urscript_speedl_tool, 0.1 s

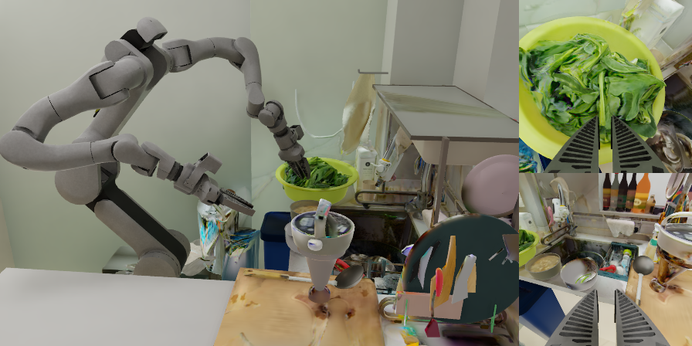R -32 586 1290, 84 53 14, 16 0 -99, 29. L 187 666 1792, 43 86 29, 77 -18 -61, 20. Camera 796, 0 34 94, 100 0 0

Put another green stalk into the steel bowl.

speedl(in_tool([0.000, 0.000, 0.000, 0.00, 0.00, 0.00]), a=5) # right
rq_move(191) # right
speedl(in_tool([0.001, 0.004, 0.029, 0.00, 0.00, 0.00]), a=5) # left
rq_move(209) # left
